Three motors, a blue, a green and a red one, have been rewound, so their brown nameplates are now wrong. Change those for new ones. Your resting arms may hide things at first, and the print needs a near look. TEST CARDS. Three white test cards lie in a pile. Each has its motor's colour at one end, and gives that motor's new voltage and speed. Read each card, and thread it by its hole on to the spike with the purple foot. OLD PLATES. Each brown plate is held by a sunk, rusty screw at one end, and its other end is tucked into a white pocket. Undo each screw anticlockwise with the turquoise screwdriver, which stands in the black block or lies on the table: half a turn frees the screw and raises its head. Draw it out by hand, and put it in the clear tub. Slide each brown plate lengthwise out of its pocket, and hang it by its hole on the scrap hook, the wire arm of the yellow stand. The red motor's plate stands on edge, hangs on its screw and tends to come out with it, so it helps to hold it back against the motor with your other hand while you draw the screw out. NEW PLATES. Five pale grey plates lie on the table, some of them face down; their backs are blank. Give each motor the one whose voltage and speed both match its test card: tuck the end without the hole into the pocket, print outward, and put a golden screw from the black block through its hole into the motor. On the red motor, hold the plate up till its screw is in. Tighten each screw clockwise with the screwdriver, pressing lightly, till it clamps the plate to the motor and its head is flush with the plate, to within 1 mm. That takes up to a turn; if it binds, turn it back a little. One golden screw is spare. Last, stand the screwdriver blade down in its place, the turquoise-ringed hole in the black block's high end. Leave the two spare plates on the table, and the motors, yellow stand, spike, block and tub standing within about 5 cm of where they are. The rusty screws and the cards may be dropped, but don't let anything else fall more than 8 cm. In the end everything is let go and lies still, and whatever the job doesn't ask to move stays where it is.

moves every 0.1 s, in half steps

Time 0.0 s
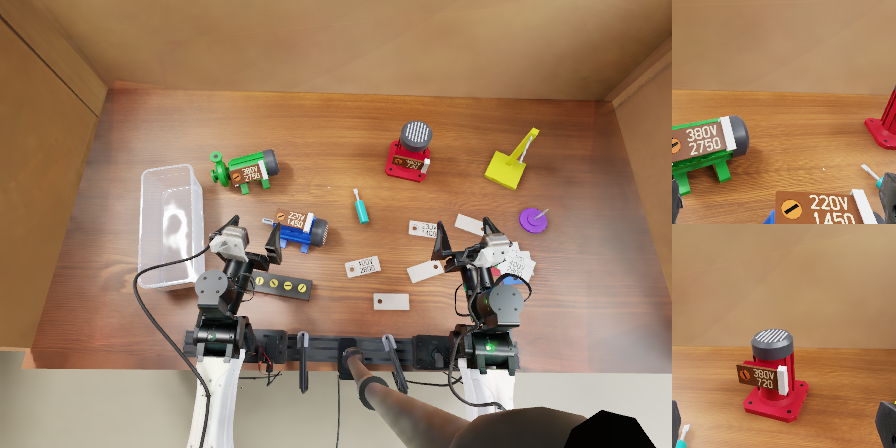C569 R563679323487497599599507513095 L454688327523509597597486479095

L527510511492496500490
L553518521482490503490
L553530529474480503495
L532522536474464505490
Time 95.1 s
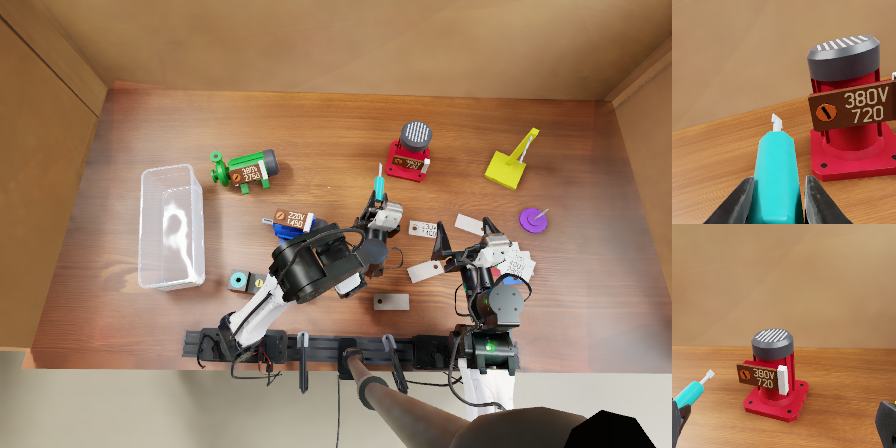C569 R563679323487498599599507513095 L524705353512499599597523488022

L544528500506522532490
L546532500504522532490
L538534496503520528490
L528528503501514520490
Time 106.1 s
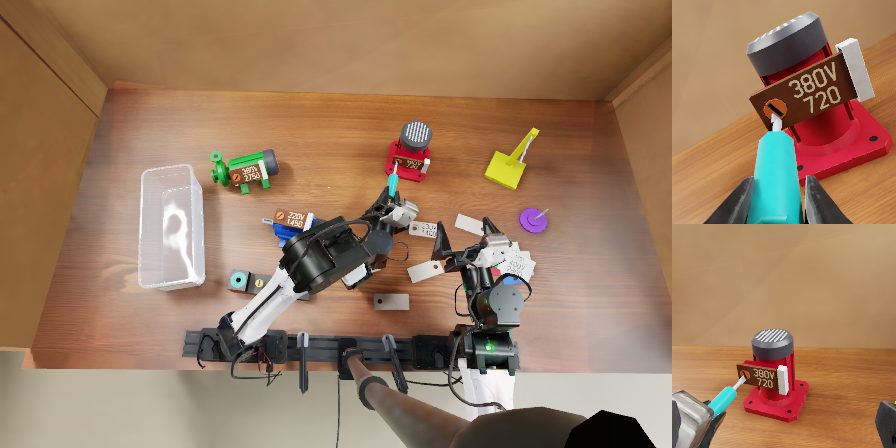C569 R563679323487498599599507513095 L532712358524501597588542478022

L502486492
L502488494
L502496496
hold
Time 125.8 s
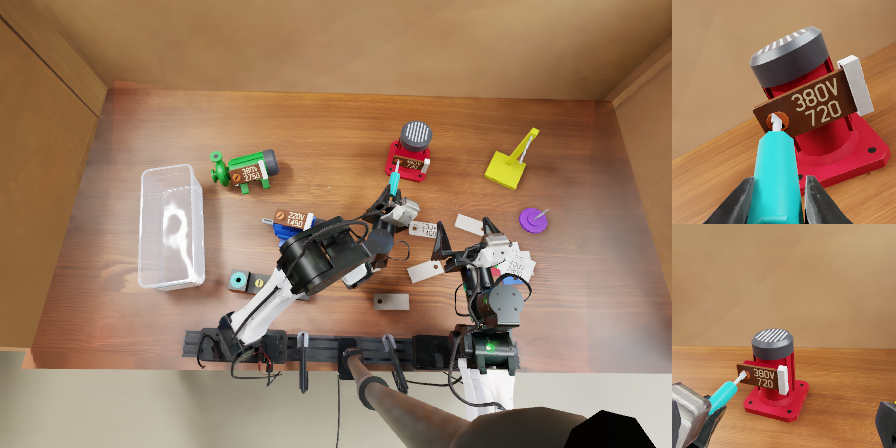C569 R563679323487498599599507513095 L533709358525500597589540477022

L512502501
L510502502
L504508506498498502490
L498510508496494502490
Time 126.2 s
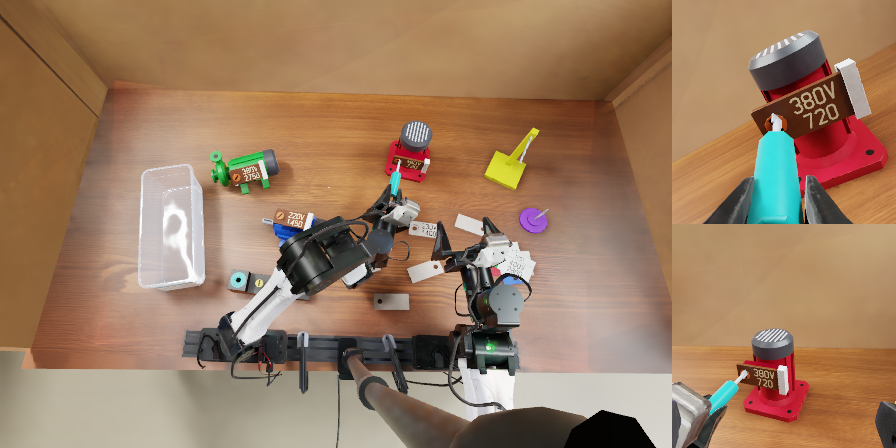C569 R563679323487498599599507513095 L533709358526500597588541477022

L498508508496492500490
L500504508
L500500508
L500500508
L500500508
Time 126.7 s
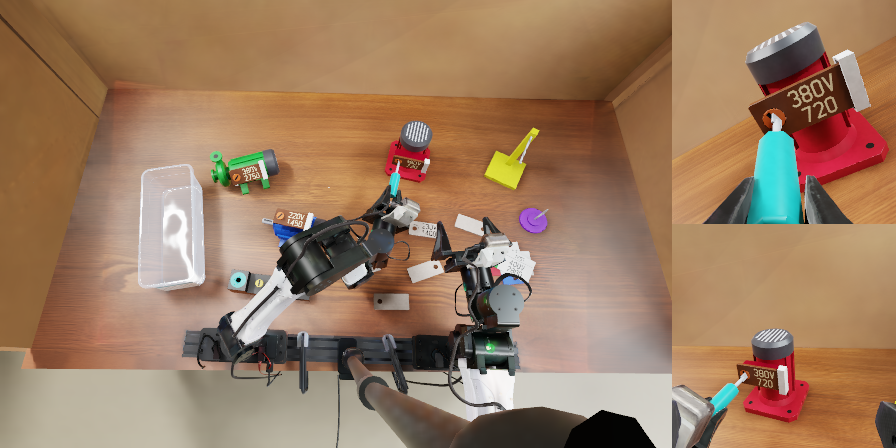C569 R563679323487498599599507513095 L533710358525501597588542477022

L500500508
L500500508
L500500508
L498500508
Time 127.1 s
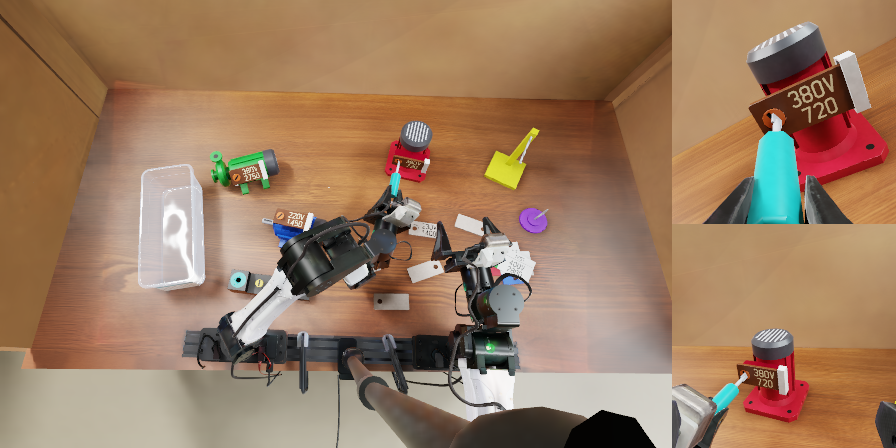C569 R563679323487498599599507513095 L534710358524501597589541478022

L498500508
L498500508
L498500508
L498500506
L498500506
L492502506500498498490
L486506507500496496490
L484506507500494496490
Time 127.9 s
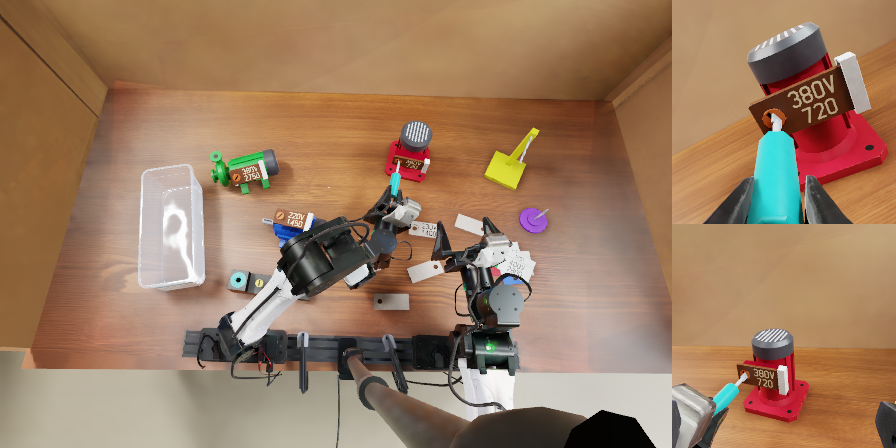C569 R563679323487498599599507513095 L534710358523501597589540478022

L480508507498492498490
L478510507498490500490
L476510507498490500490
L476510509498488502490
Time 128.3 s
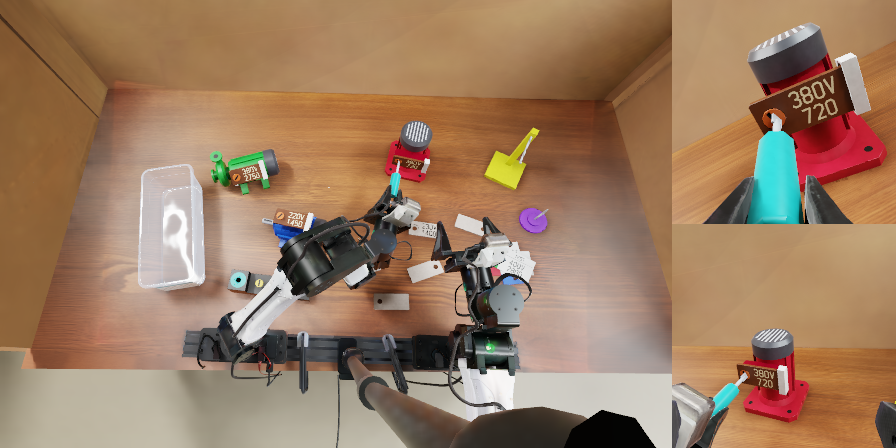C569 R563679323487498599599507513095 L534710358523501597590539478022

L474510509498486502490
L472512509498486502490
L470512509498486502490
L468514510498484502490
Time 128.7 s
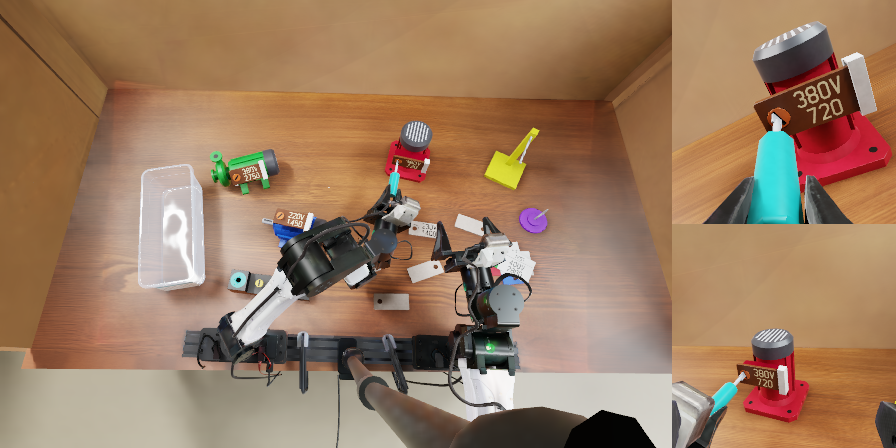C569 R563679323487498599599507513095 L533710358521501598590538480022

L470516507496486504490
L470516507496488504490
L470516507496488504490
L478514505498492504490
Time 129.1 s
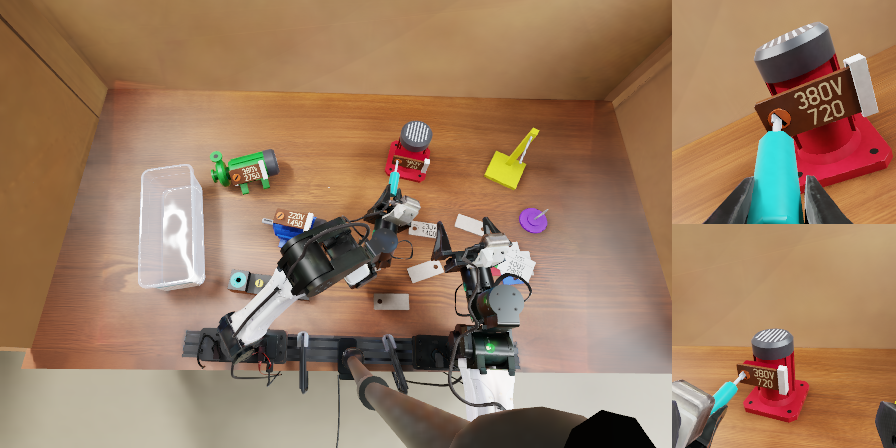C569 R563679323487498599599507513095 L533709358521501598591537480022

L484512505500496506490
L488508503500500506490
L494508502502502506490
L500504502502506504490
L502504502502508506490
L502506500502508506490
L500506500502506504490
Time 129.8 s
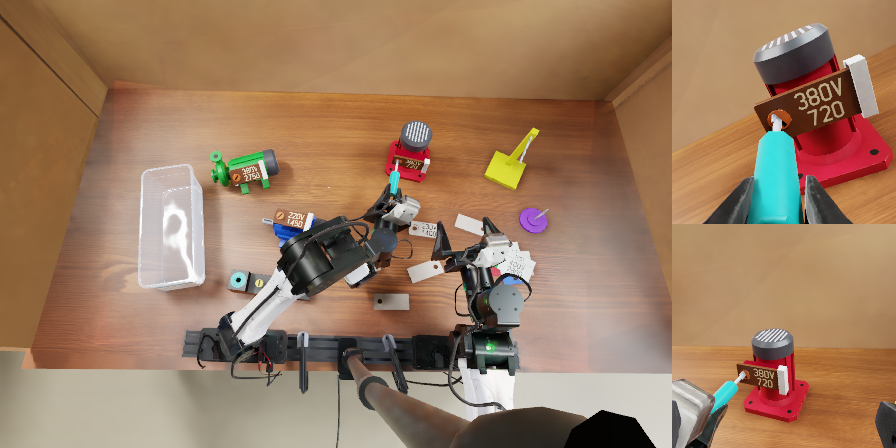C569 R563679323487498599599507513095 L533709358522501598590538480022

L500506500502506504490
L500506500502506504490
L500506500502506504490
L500504500500504504490
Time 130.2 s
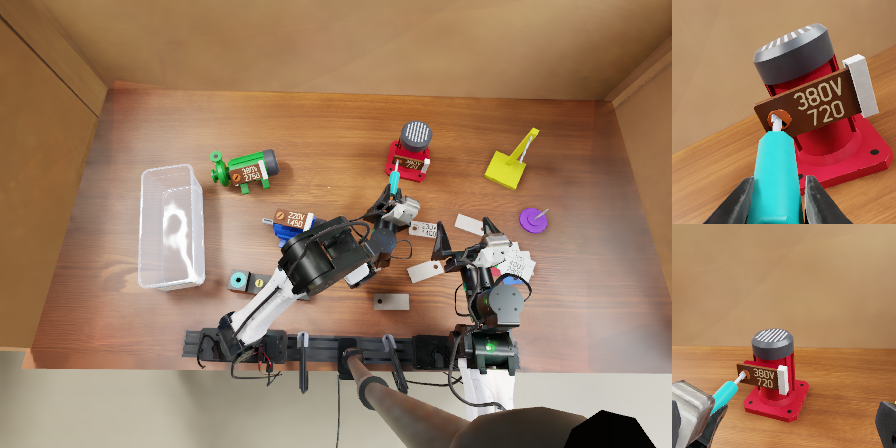C569 R563679323487498599599507513095 L533710358522500598590538480022

L500504500
hold
hold
hold
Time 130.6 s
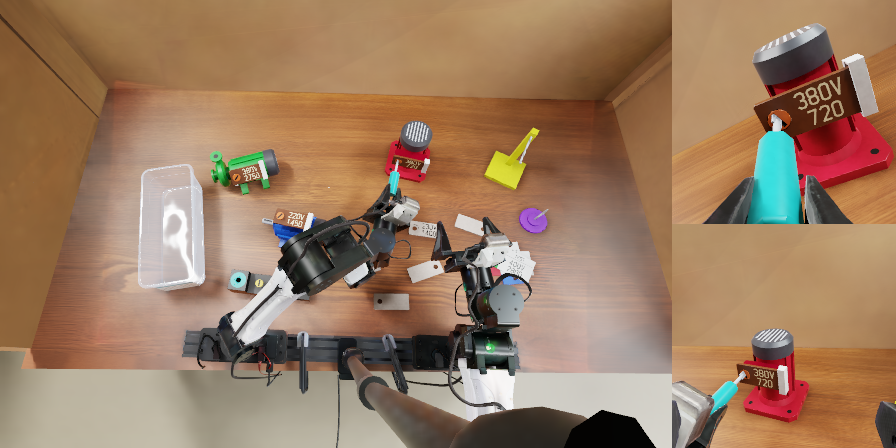C569 R563679323487498599599507513095 L533710359523500597590539479022

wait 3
L502502502
L502502504500502498490
L502502504495502476490
L502502504488502457490
L502502504485502439490
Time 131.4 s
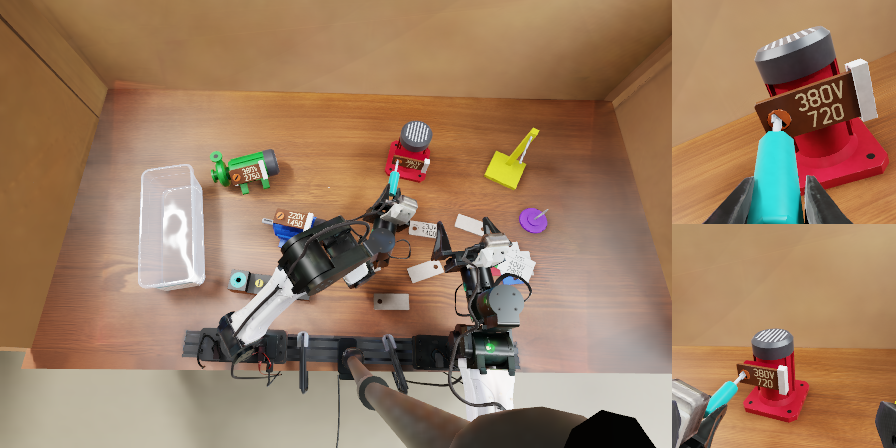C569 R563679323487498599599507513095 L533710359523500597593529478022

L502502502483502429490
L500502504480502423490
L500502504480502421490
L500502502480502419490
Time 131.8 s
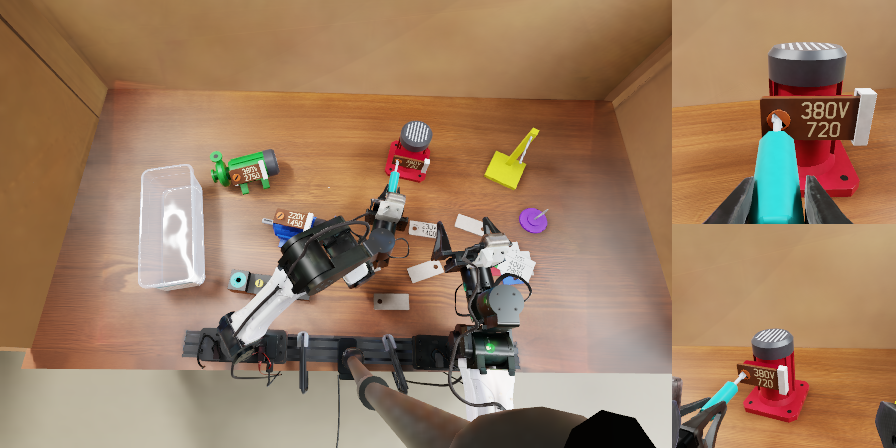C569 R563679323487498599599507513095 L533710359522500597597495478022

L500502502480502419490
L500502502480502417490
L502502502480502417490
L502500502480502417490
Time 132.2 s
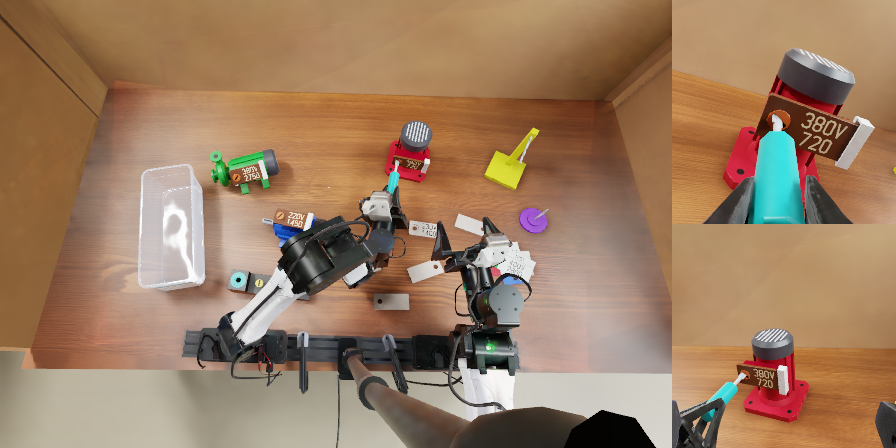C569 R563679323487498599599507513095 L532710358522500598588458480022

L502500502480502419490
L502500502480502419490
L502500502480502417490
L502500502480502417490
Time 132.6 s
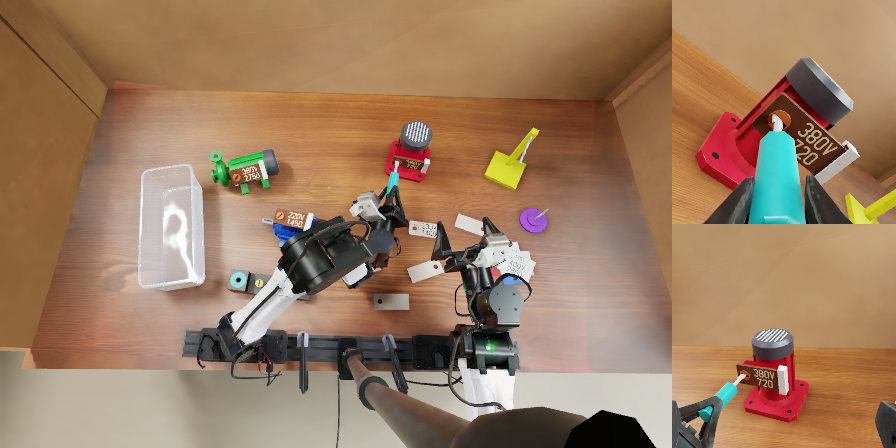C569 R563679323487498599599507513095 L532710358522501598567427485022

L502500502480502417490
L502500502480502417490
L502500502480502419490
L502500502480500419490
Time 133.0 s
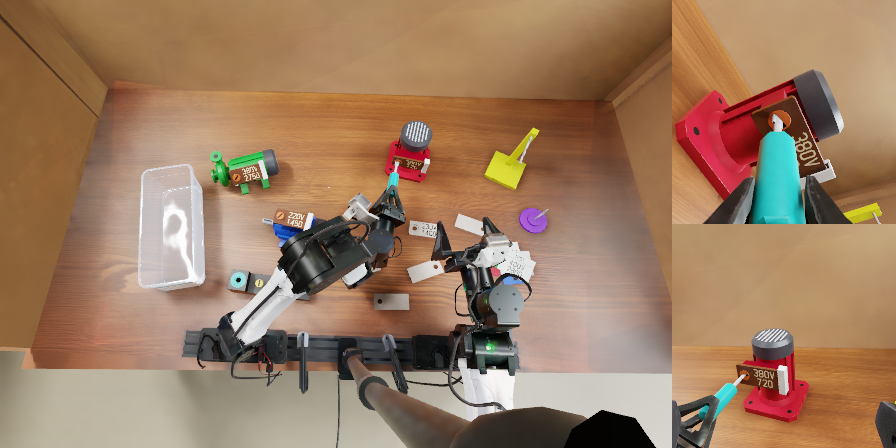C569 R563679323487498599599507513095 L532711358522501598535406493022

L504498502480500419490
L504498502480500419490
L504498502480500417490
L504498502480500417490
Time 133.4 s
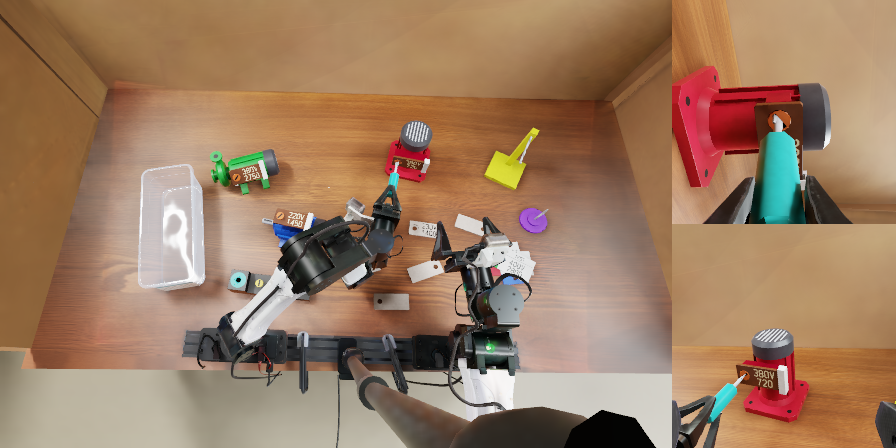C569 R563679323487498599599507513095 L532711358522501597499400502022

L502498502480500417490
L502498502485500439490
L504496502490500458490
L502496502495498476490
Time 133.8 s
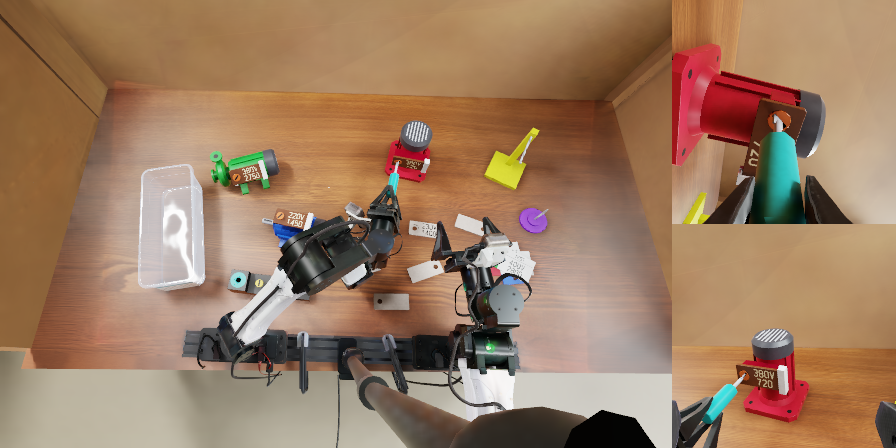C569 R563679323487498599599507513095 L532711358523502597474404508022

L502496502497498486490
L502496502498498490490
L502496502498498492490
L502496504500498492490
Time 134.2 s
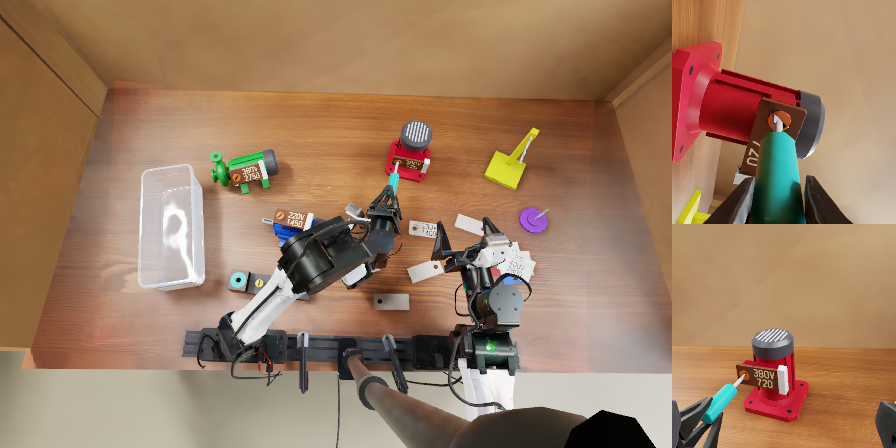C569 R563679323487498599599507513095 L532711358523502597470405509022

L502496504500498494490
L502496504500498494490
L502496502500498494490
L502496502498498494490
L502496504498498494490
L502496504500498494490
L502496502502498504490
L502496502505498516490
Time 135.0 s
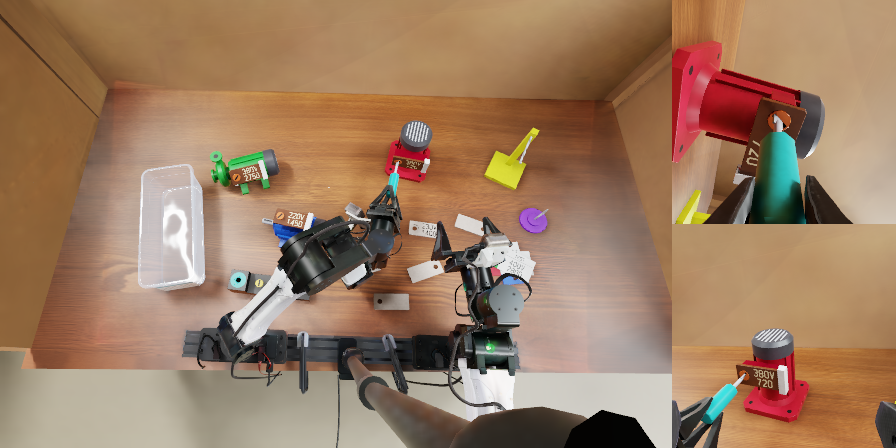C569 R563679323487498599599507513095 L532711358523502597471405508022

L502496502505498526490
L502496500508498532490
L502496494507498524490
L501496488505498516490
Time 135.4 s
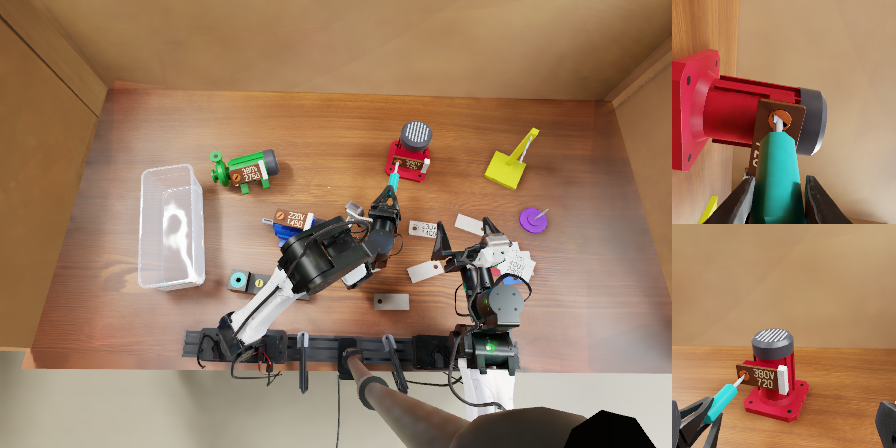C569 R563679323487498599599507513095 L532711358523501597482402505022

L501496488502498508490
L499500482
L497502476
L495504478
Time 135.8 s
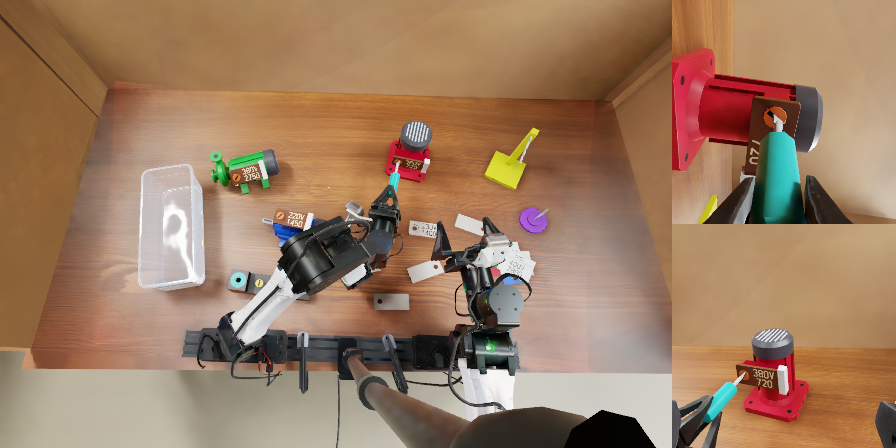C569 R563679323487498599599507513095 L532710358524500597483401504022

L495502480
L495502482
L495502482
L495502484
L495502484
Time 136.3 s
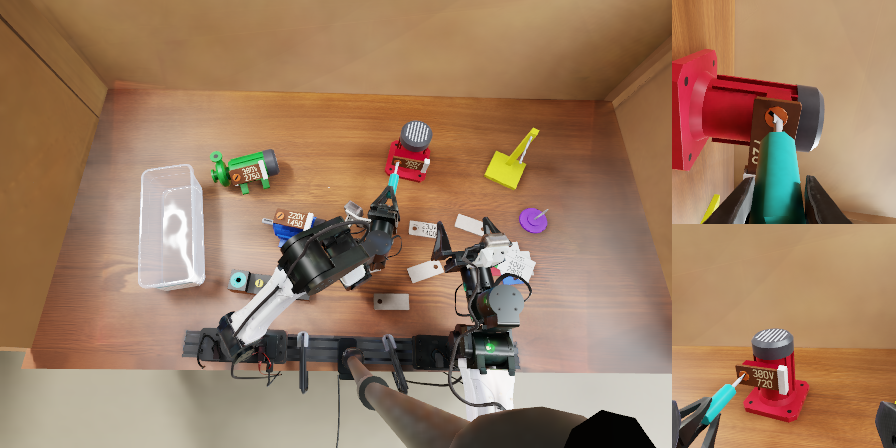C569 R563679323487498599599507513095 L532711357524501597484401505022

L497500486
L500496490
L500494494
L498494498
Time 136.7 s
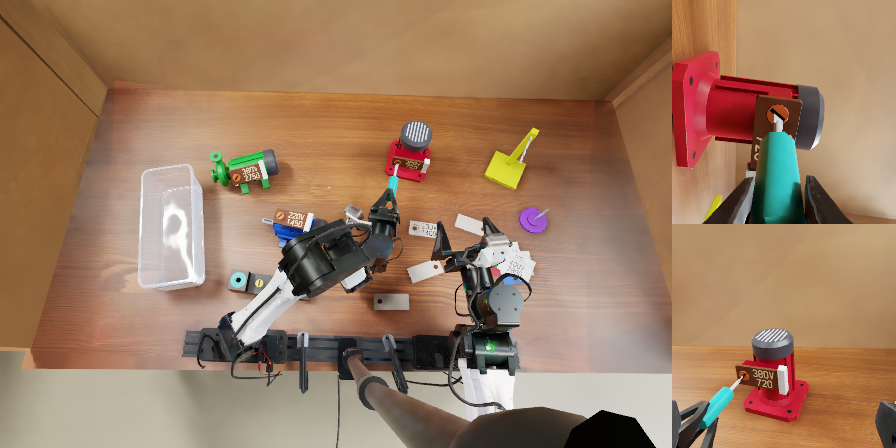C569 R563679323487498599599507513095 L531711356522501598485401504022

hold
hold
hold
hold
L489490481494504502490
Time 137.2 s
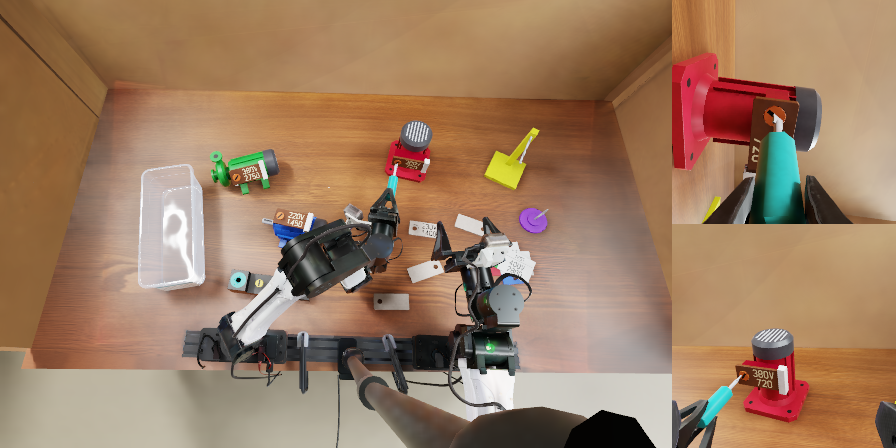C569 R563679323487498599599507513095 L531711355522502598486401505022

L476478459488504505490
L456442462478508507490
L441416475472510505490
L433392483468510502490
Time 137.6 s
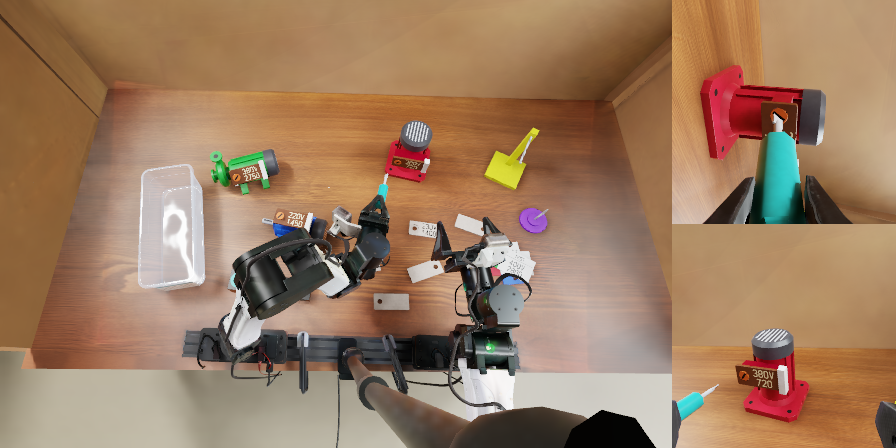C569 R563679323487498599599507513095 L522703347524521595502402521022

L431388489468510498490
L431396491466510498490
L435402491464512500490
L446392495464514500490
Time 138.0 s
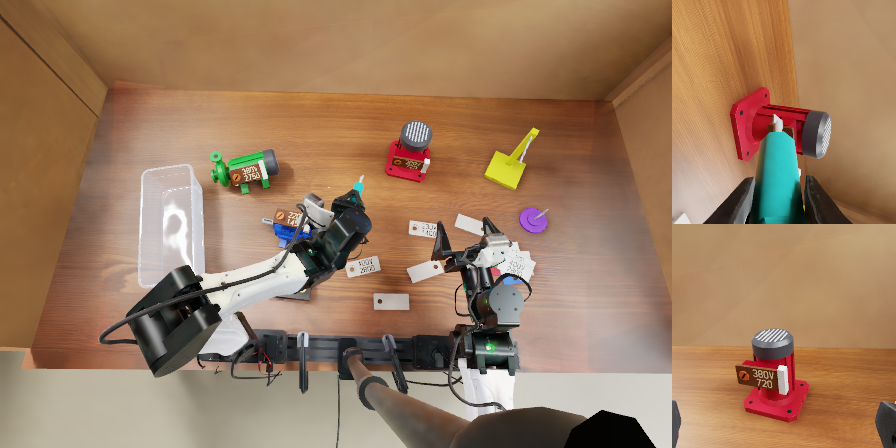C569 R563679323487498599599507513095 L506690343522547585516412544022

L456376496468514496490
L456376496468514498490
L454388494466514502490
L451418488468514504490
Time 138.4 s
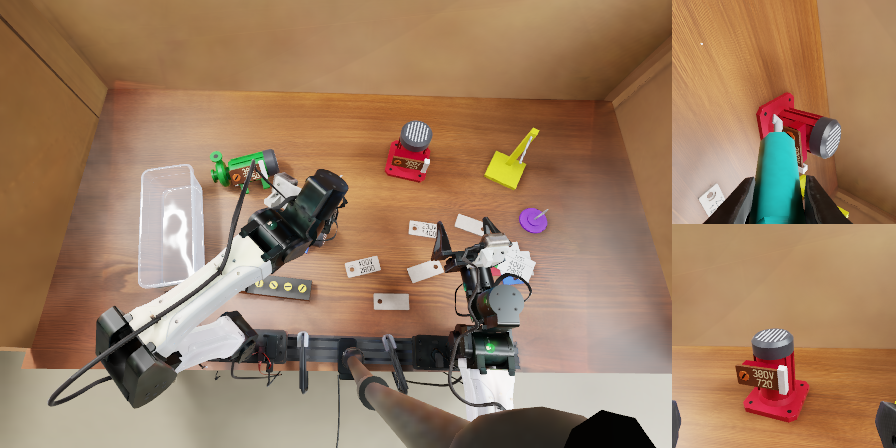C569 R563679323487498599599507513095 L494673339521567571524426563022

L451442482472516503490
L465466486478514501490
L467488484482512501490
L461506478480512503490
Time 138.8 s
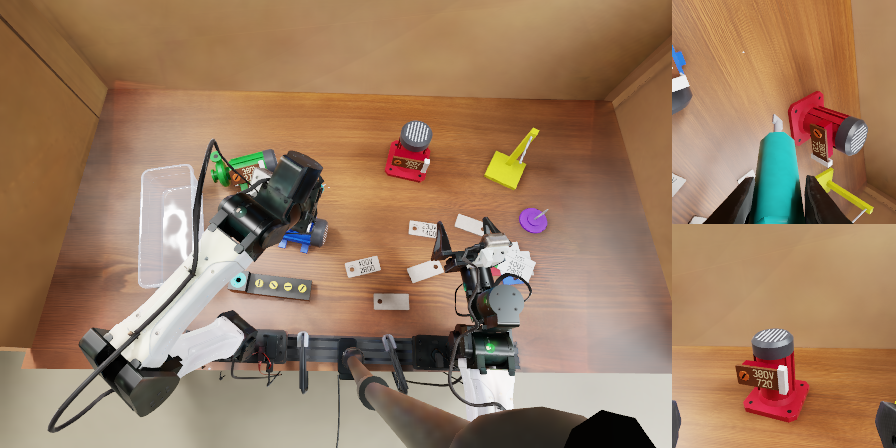C569 R563679323487498599599507513095 L484671334521578559531438572022

L449516472478510507490
L447522471478510507490
L447530471478512507490
L444538467476512509490
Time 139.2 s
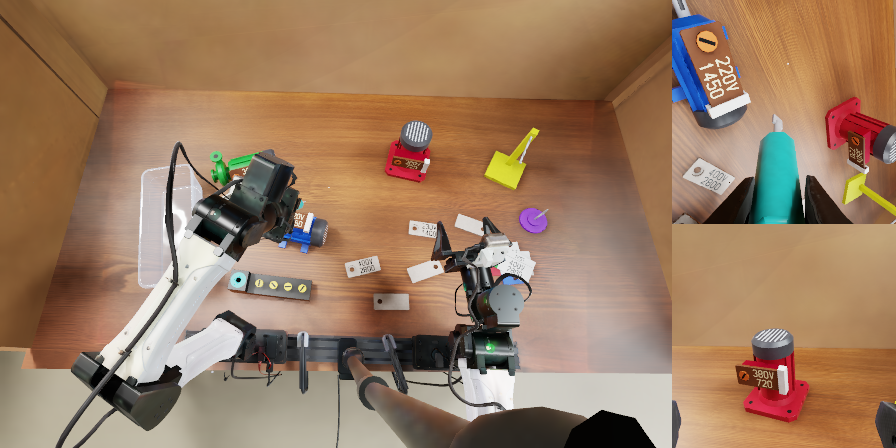C569 R563679323487498599599507513095 L473674327518586548536448578022

L444548463473512511490
L444548463473512511490
L442548465473512511490
L463532478482510507490
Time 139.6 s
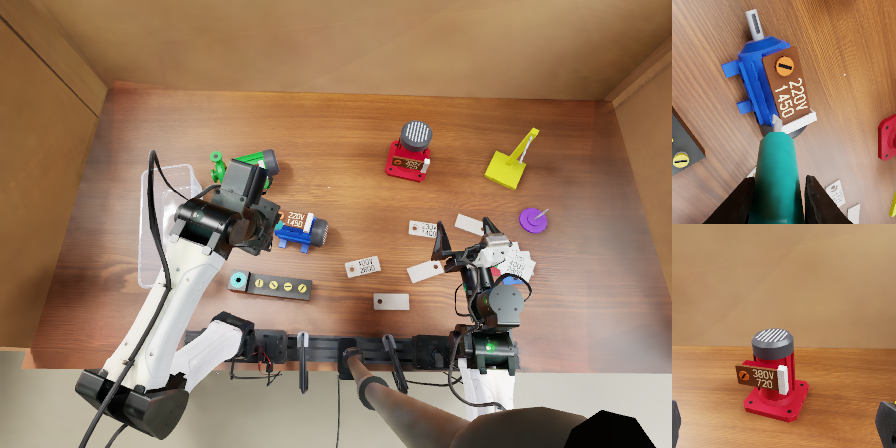C569 R563679323487498599599507513095 L463680320513593535542463582022

L463532478482510507490
L453536472478510507490
L440546463473508511490
L461532478482508507490
